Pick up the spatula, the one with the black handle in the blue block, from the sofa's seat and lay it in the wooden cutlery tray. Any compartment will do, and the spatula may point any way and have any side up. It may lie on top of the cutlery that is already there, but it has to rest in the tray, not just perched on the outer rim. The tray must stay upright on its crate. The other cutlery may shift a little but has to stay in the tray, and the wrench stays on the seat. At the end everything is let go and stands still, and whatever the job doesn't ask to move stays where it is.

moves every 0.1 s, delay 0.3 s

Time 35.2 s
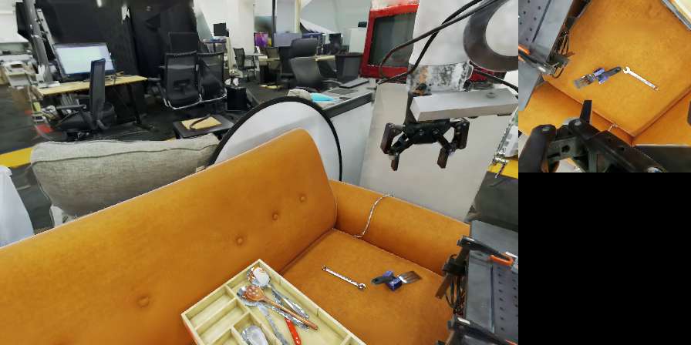C528 R583568374512599502402512516087e656452299

R507539528499519496500
R505536527499518497500
R504538528499518497500
R504540528499519497500
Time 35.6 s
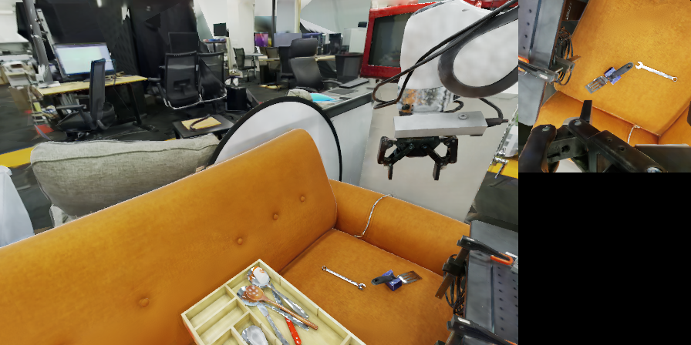C528 R587579381515599499407515534087e648450309

R504538527499518497500
R504540527499518497500
R504542528499519497500
R504541528499518497500
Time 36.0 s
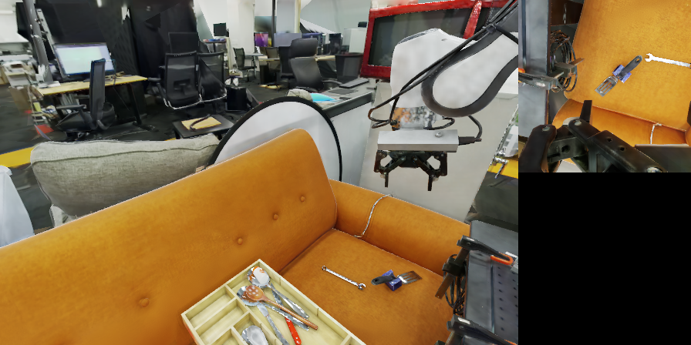C528 R590590387518598495415518550087e642450322

R506543528498518497500
R506545528498519497500
R507546528499519498500
R507548528499518498500
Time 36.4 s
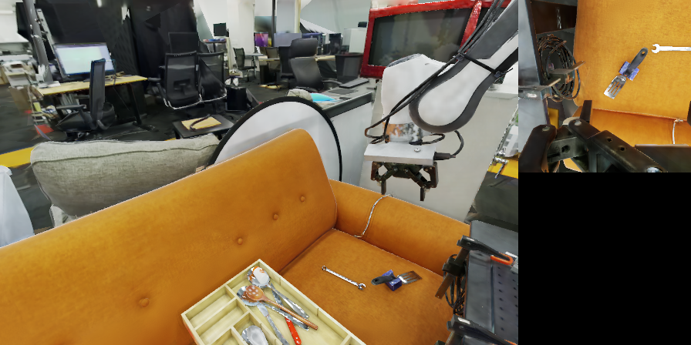C528 R593601393520598491426521564087e637453337

R507549527499518497500
R508550527499518497500
R504538522500513498500
R504539520500512498500
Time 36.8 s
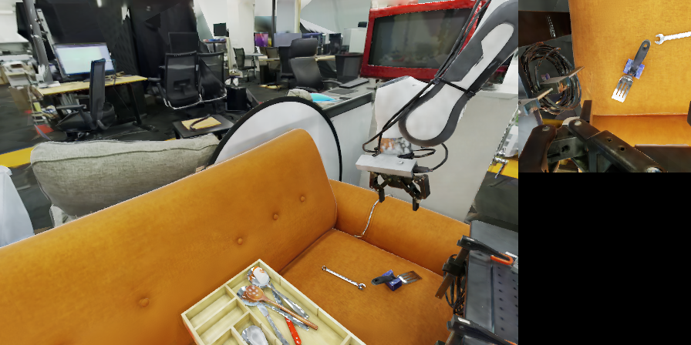C528 R596613399520597486439523576087e633458351

R505540520500512497500
R506544521501514497500
R505537518501511498500
R505540517501510498500
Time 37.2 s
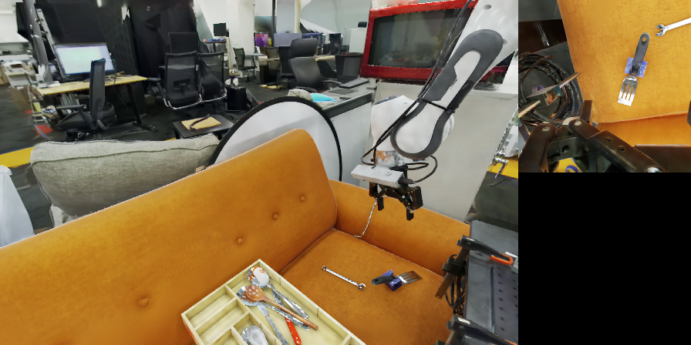C528 R598625403519596481452526584087e630466363

R506542516501511497500
R507547517501512497500
R505538515501509498500
R505541513501507498500
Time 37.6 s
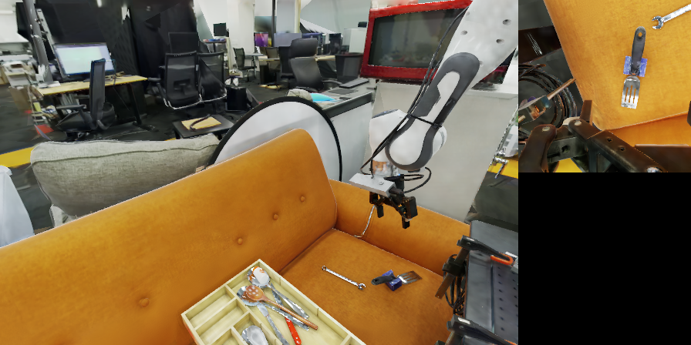C528 R601635407519596479462527589087e628473372

R505543512501506498500
R507547512501505499500
R505539510501504499500
R505541508
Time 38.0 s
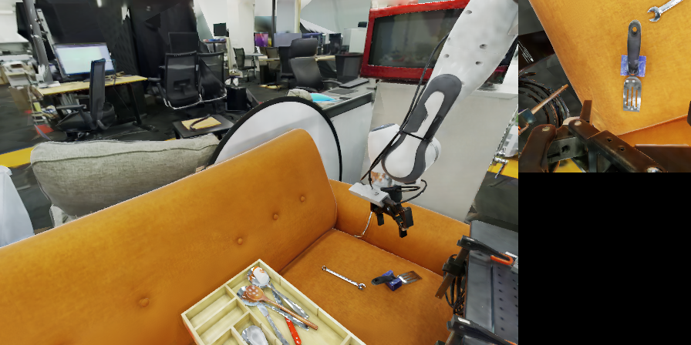C528 R603647409519595477471528591087e625482379

R506543507
R506544507
R505539506
R504535505
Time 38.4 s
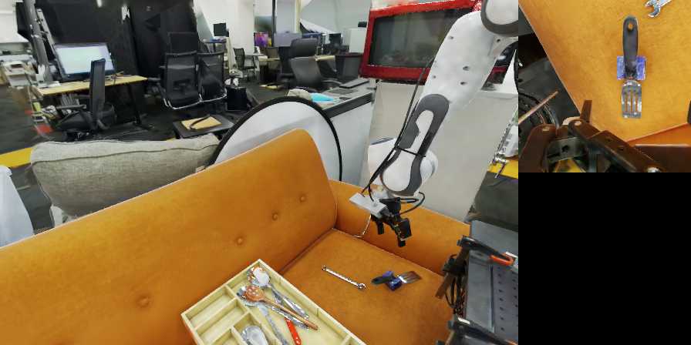C528 R606658410518595476474528592087e623491384

R503529505
R503525505
R502521505
R502517505
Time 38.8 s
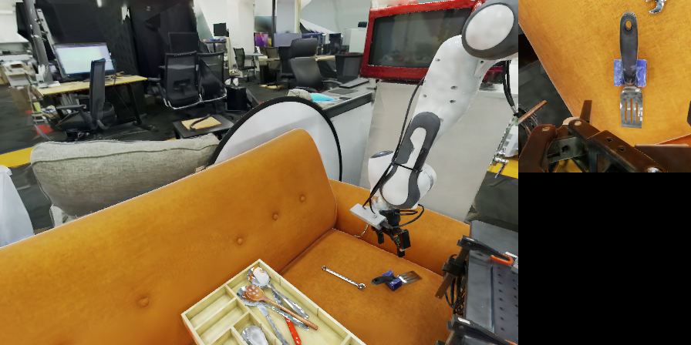C528 R608669409518595476475529592087e621500388

R502515505
R502513505
R502512505
R502512504
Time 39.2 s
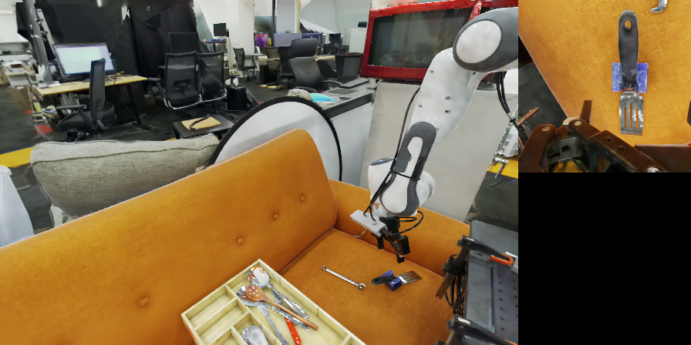C528 R608674409518595476475529592087e620505390

R502511504
R501508505
R501506505
R500503506
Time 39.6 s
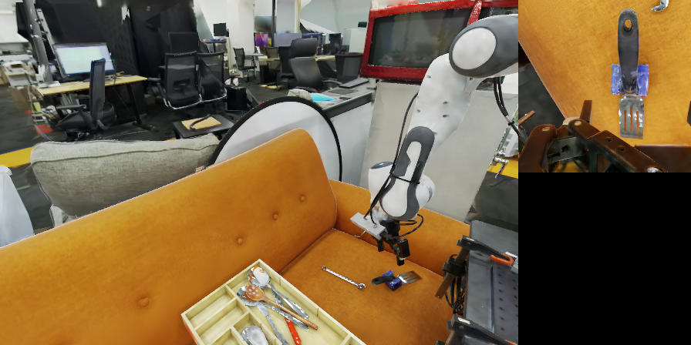C528 R609677408518595476475529592087e619507390

R500502506
R500502506
R501502505
R501502504
